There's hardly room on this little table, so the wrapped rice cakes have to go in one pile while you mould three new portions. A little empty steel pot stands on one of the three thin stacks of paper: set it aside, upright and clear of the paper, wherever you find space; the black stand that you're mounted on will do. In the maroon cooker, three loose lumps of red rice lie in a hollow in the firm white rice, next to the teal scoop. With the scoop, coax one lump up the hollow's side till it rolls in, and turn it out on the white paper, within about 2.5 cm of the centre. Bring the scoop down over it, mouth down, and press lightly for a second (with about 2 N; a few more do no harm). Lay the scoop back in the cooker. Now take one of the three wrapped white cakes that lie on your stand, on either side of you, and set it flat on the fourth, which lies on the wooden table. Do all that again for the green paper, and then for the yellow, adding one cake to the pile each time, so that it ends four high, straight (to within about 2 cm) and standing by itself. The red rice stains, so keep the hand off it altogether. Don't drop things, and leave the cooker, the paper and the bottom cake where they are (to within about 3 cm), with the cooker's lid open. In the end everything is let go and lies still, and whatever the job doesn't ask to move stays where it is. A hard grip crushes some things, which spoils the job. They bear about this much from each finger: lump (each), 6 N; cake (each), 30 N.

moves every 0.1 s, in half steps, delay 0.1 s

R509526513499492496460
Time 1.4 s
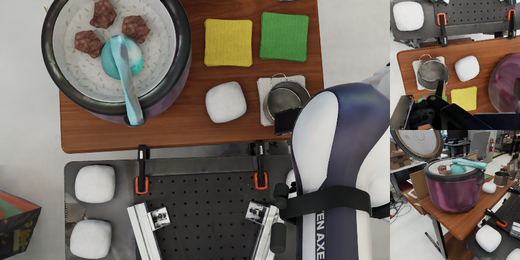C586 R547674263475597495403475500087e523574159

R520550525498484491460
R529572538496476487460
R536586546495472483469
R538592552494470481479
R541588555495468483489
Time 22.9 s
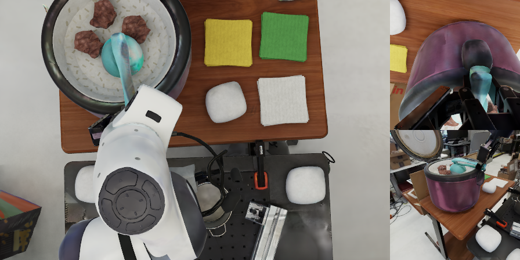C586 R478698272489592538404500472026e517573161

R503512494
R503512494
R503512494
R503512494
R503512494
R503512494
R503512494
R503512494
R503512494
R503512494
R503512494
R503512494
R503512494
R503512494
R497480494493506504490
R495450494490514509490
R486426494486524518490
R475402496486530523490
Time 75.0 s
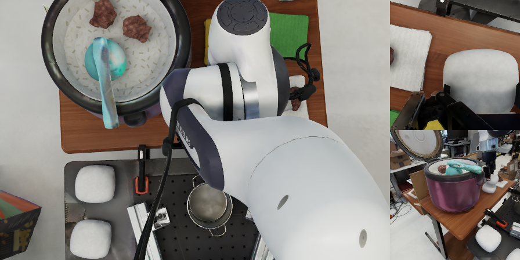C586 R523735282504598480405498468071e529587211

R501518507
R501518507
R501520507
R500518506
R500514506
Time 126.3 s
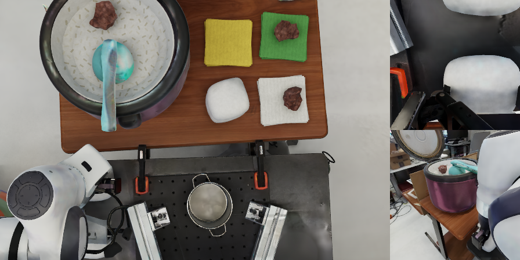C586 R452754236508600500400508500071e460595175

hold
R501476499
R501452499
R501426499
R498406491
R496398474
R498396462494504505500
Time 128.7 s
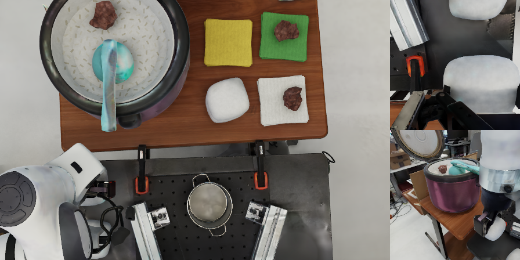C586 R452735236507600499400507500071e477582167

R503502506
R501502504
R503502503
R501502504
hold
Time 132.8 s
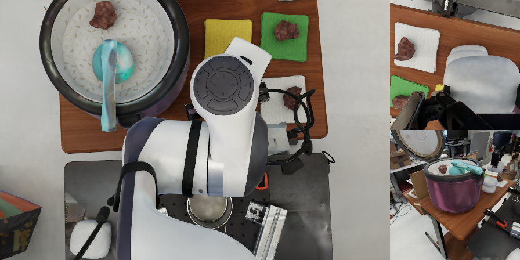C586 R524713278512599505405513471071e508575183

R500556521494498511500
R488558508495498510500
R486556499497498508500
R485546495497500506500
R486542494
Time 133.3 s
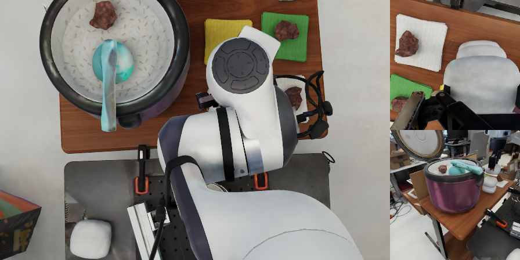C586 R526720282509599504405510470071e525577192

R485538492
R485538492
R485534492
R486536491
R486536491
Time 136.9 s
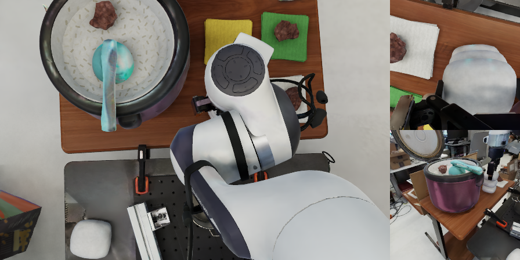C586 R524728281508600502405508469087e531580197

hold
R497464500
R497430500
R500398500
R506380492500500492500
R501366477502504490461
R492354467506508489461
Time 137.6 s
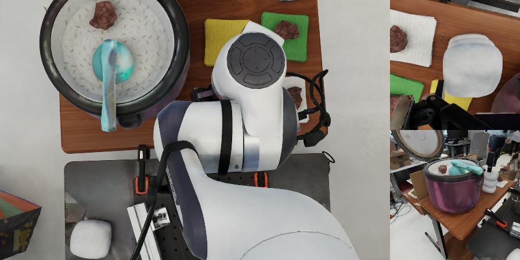C586 R523713283501600504404502471085e516577186

R471346462510510491463
R453342459514512495473e337526331
R430370458514512498483e382532345
R416404457513512502493
R406434458508512506500
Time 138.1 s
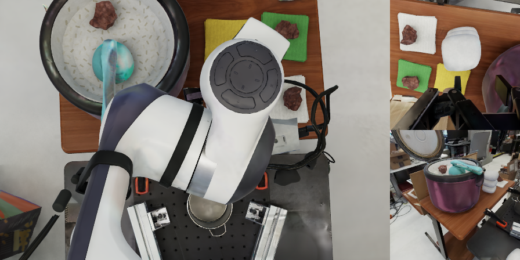C586 R516688279505599514402507479047e488578164

R428464465503510506500
R424480469501510507500
R414490470502510509500
R397496469501512510500
R414498473500508508500
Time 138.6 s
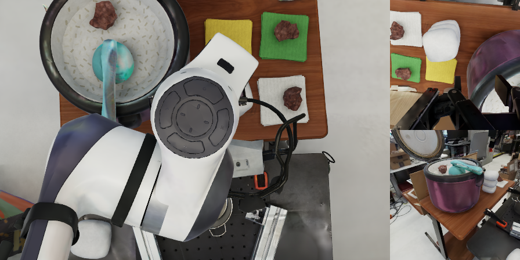C586 R503682276503598520401506485047e481583150

R409500471500508506500
R405502472500510506500
R393504470501510507500
R409504474500508506500
R408504473500508506500
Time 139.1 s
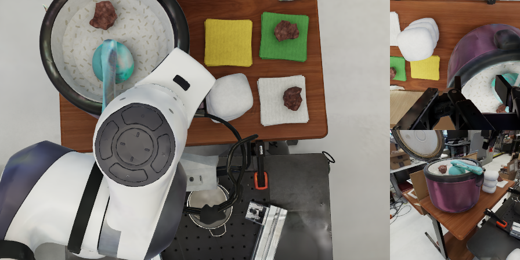C586 R488682273501597524401504490047e479586143

R409504474500510506500e506510471
R408506475501510507500e507508475
R411506478501508507500
R431506484500504506500
R444514486498504504500
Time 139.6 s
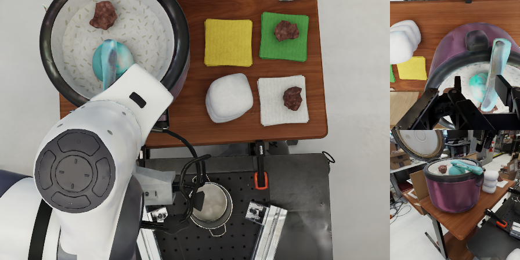C586 R476682270501596527400502494047e478589137

R452522489498504504500
R454526490498504504500
R455526489497502506500
R457526488497502506500
R458524489497502506500
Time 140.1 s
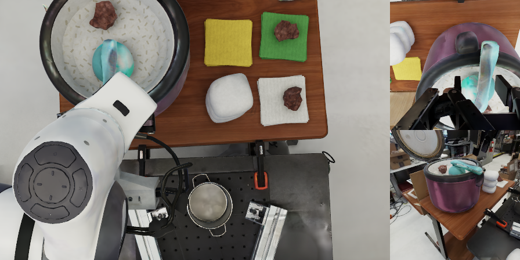C586 R473684270501596529400503496047e477590136

R455524489497502506500
R455524489495502507500
R455522489495502507500
R461518489494500505500
R464516490494500505500
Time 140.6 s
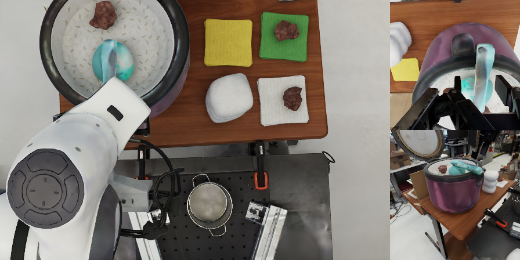C586 R471686269502595530400503497047e477590136

R465514491493500507500
R466512493493500507500
R466512493493500507500
R468510494494498505500
R473506497497498506500
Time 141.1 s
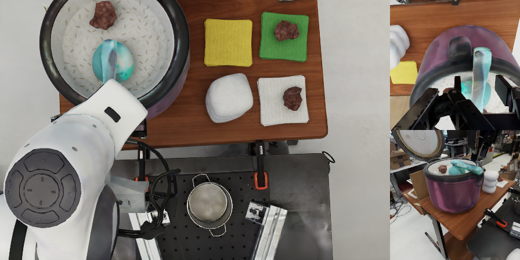C586 R469688268501596528400501498047e477590137

R482500500
R491498502
R499496501
R501496501
R504496502
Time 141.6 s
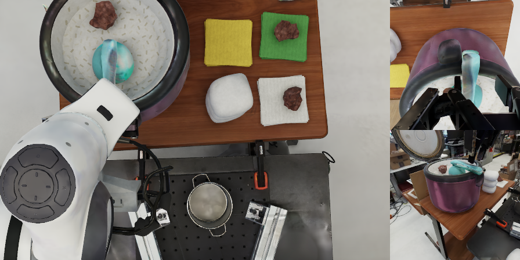C586 R466688268498596527400499497047e479588138

R506496500
R506498500
R506498500
R506498500
R506498500
R504498499
R504500499
R504500499
R504500499
R506516497
R507530499
R507532499
R503540497
R500542500
R497542503
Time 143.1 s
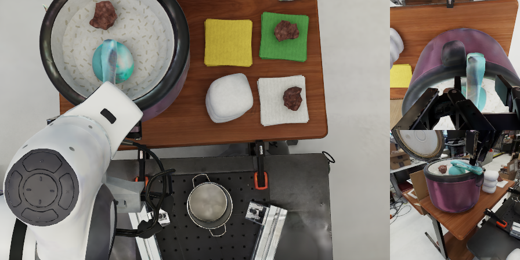C586 R468691268500596529400501497047e479588139

R497534503
R496530504
R496528504
R496530504
R497532503
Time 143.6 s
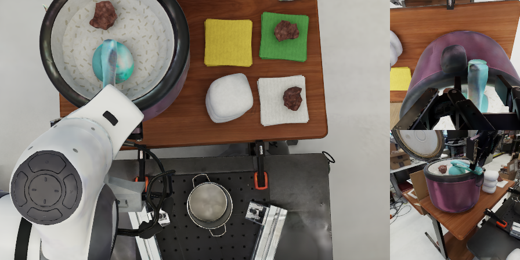C586 R468695268500596529400501497047e479587141

R497532503
R497526503
R497520503
R496516504497498503460
R494514503497498503460
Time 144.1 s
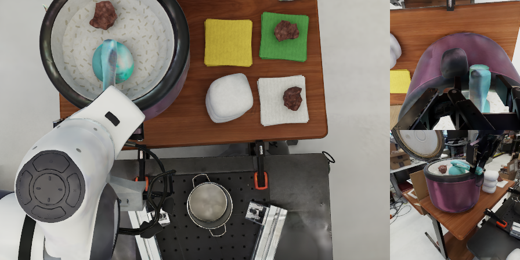C586 R468697268500596528400501497045e479586143

R496510504499498501460
R496506504499498501465
R494502503499498501474
R494502500499498501475
R494502500499498501475
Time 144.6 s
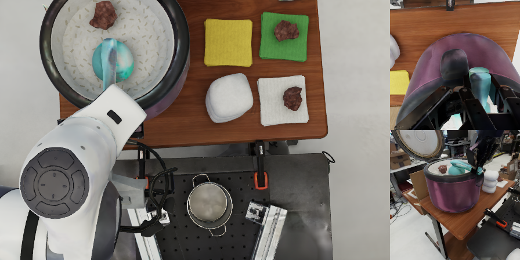C586 R468699268499596528400500497025e479585145

R496502498
R496502498
R496502498
R497502497
hold
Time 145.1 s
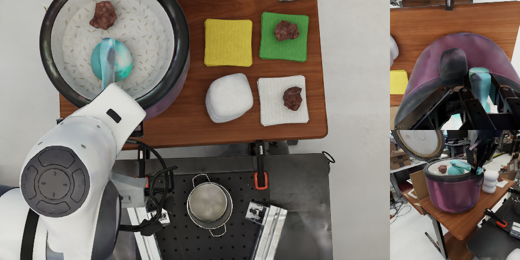C586 R467699268499596528400500496025e479585145

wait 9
R496470498497508506490
R489438499495516510490
R483412505491528517490
R479392513492536521490
R478398520493542522490
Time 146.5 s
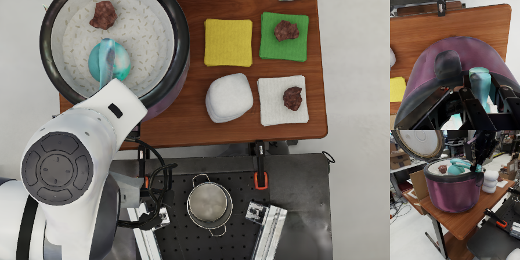C586 R465693268493597522400492505025e479585145

R480412523493546522490
R483430526492550524490
R486440532490550525490
R490444536489552526490
R489446539489550529490
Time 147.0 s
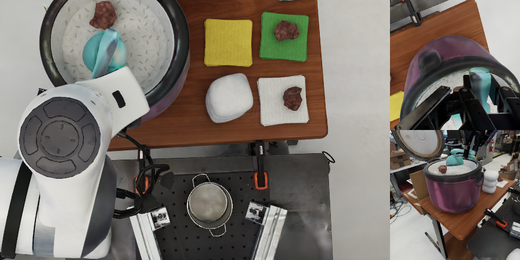C586 R460683271483597518408478533025e479585146

R489448542489550529490
R488450543487550530490
R489450545487550530490
R492450545486550529490
R495450545484550530490e524482535
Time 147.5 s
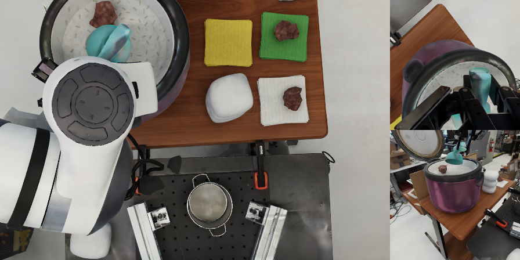C586 R457678277470594517427466559025e480583152

R496450547484550530490e525482534
R499450547486550532490
R500450548486550532490
R503452548484550530490
R506452548484550530490
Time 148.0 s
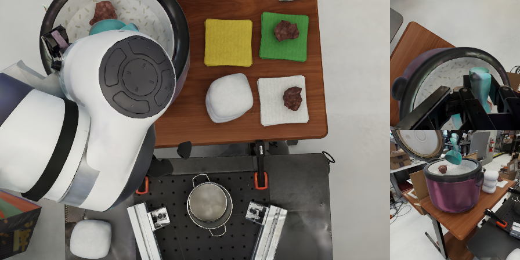C586 R456673285458589519454461580025e484580158

R509454549484550530490
R512456549484550530490
R516458548486550529490
R517458549486550529490
R521460551486550529490
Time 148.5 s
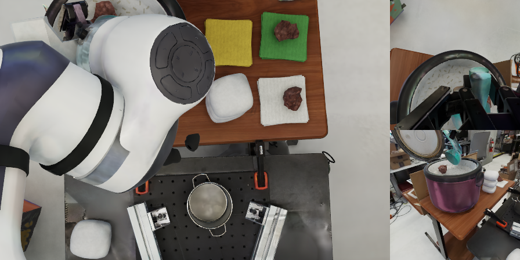C586 R456668292447582524486464592025e486579163

R524462554486552529490
R527464554487552528490
R530466554487552528490
R533468551486552526490e523492514
R534468550484552528490
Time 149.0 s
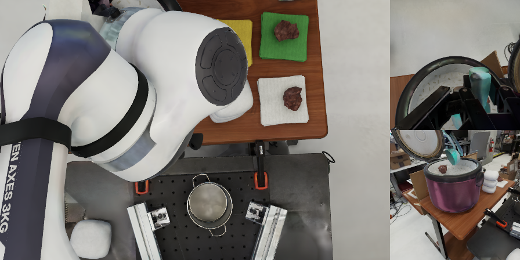C586 R459665299441574532519474595025e489578166

R536470549486552529490
R533472548486552529490
R534474544486552529490
R536478540486550529490
R532480530489538521490
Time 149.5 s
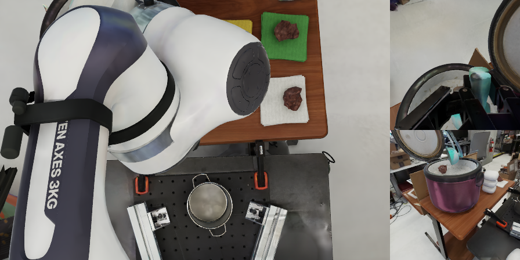C586 R462663306438566543549489587025e492577169

R534484526489536518490
R534488523491536517490
R536488522491536517490
R532490514492528510490
R530490513492526510490
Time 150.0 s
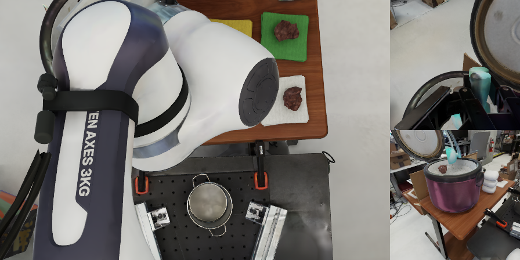C586 R465662310439561550564501577025e493576170

R532490514492526510490
R533490516492530512490
R535492515492530512490
R529492511494522508490
R525492507496516504490
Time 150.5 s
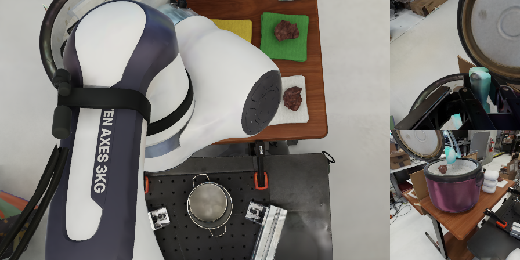C586 R468662312440559555572509569025e494576170

R521490505497512500490
R521490505499510499490
R520488504499510499490
R518488505499508499490
R515488502500506497490
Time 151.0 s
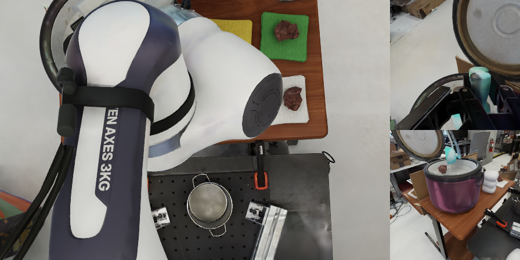C586 R469662312441559556574511566025e494576170

R511490501
R507490499
R500494497
R499496496
R497500497
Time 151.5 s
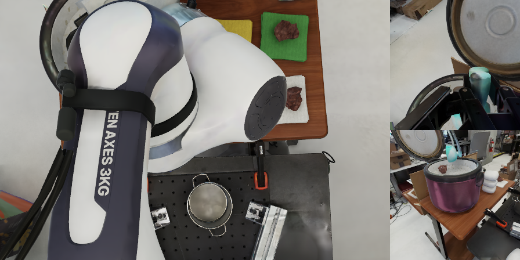C586 R471660313443559558576509565025e493576170

R497504497
R497504497
R500504497
R500504497
R501504499
R501504499
hold
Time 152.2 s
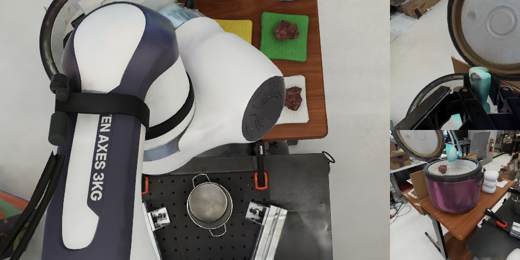C586 R470660312443560557575509565025e493576169

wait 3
R497522500
R496544501500500503490
R496562501
R494574505
R486562518501500504490
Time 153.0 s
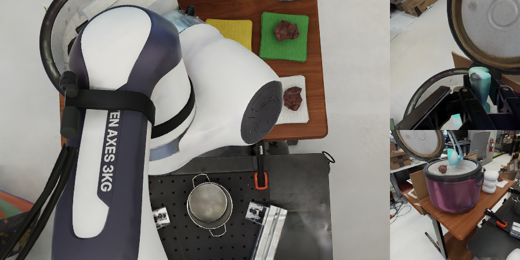C586 R471667311444560556575510565025e495576172

R479546527501502504490
R472524541500504503490
R466506552
R463500555501506501490
R463500555
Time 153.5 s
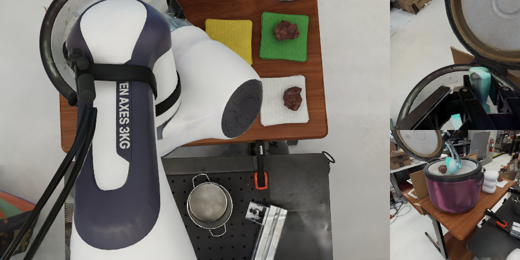C586 R467673314445561557577510563025e503575181

R463502555499506501490
R463502555497506503490
R463500552496506504490
R463500549497506506490
R471496540501504507490
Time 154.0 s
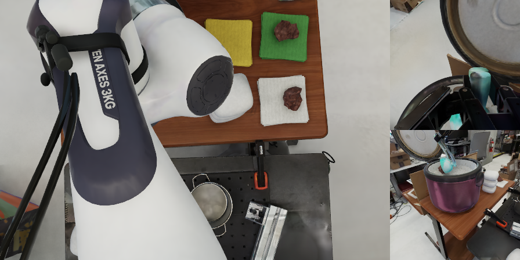C586 R461674321449564558579509560025e511576190

R478492533504502510490
R488486522508502512490
R496482517512502513490
R505476506520500517490
R513472496527500521490
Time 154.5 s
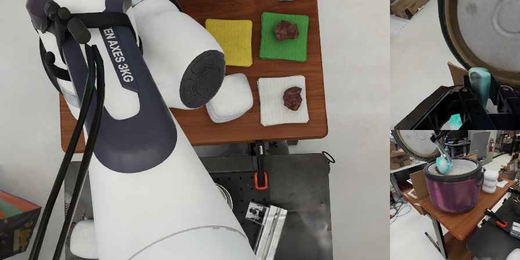C586 R460674324447559561580511559025e514577193

R523472484535498527490
R537474472542500529490
R547480463547502531490
R552484456550504528490
R553488455550504528490
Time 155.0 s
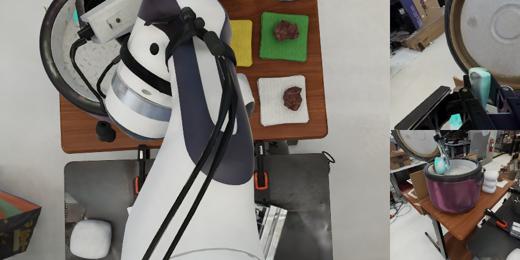C586 R463673319436532569576516563025e513576189

R553492455550504528490
R559496455549498531490
R565500458548494532490
R567494464544490533490
R567490470539484535490e649542573
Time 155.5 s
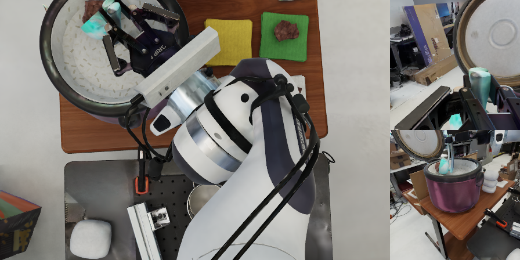C586 R472674308429502571570511570025e518577190

R556462485524480524490
R544434498514478512490
R529408509506474500490
R519388510500470494490
R512406508500478492490
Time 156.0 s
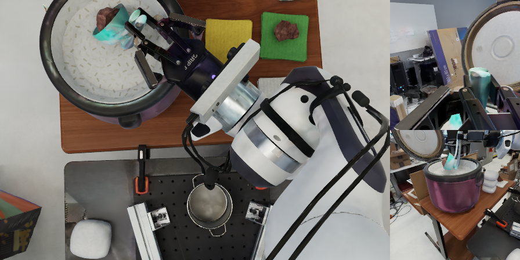C586 R480668305420490559558512581025e529579194

R511434503500488492490
R507460499500496494490
R506474497
R506478497
R506482497
